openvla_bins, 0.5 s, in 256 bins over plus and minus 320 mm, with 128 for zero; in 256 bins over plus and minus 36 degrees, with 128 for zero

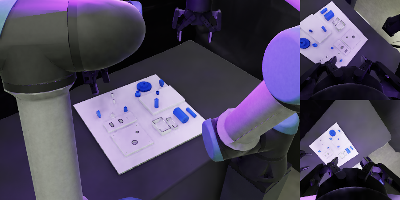R 141 -193 1013, -2 75 66, 100 6 -4, 85. L -162 -46 1066, 20 89 41, -27 45 -85, 85. Camera 835, 0 -76 -65

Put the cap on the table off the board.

128 128 128 128 128 128 255 140 138 156 132 203 150 255
